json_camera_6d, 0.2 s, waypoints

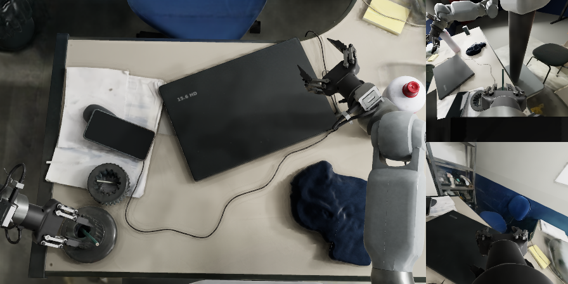R 227 -199 1247, -43 -61 67, 73 -66 -14, 88. L -263 195 1169, 64 35 68, -38 92 -11, 37. Camera 1311, 0 -27 -96
{"right": {"position": [0.227, -0.199, 1.247], "rotation": [-0.529, -0.430, -0.732, 0.734, -0.665, -0.140], "gripper": 0.088}, "left": {"position": [-0.263, 0.195, 1.169], "rotation": [0.666, 0.189, -0.722, -0.384, 0.916, -0.114], "gripper": 0.037}}

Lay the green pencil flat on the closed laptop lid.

{"right": {"position": [0.237, -0.201, 1.226], "rotation": [-0.529, -0.425, -0.735, 0.735, -0.662, -0.147], "gripper": 0.089}, "left": {"position": [-0.263, 0.195, 1.169], "rotation": [0.666, 0.189, -0.722, -0.384, 0.916, -0.114], "gripper": 0.036}}
